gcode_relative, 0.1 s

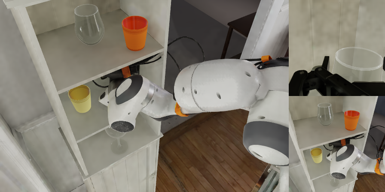R 737 6 346, 74 -67 -6, -67 -74 2, 88. Camera 146 513 981, 45 -50 -74, -74 -67 0

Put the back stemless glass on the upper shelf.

G4 P0
